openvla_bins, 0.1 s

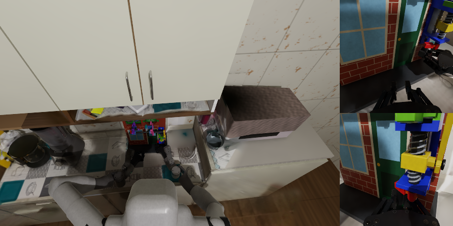R -88 223 1300, -50 -68 54, 87 -38 32, 12. L -199 280 1255, 41 -49 77, 91 21 -36, 18. Camera 1231, 2 -63 -77

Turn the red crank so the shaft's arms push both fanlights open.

129 127 129 128 128 128 23 128 128 128 128 128 128 62
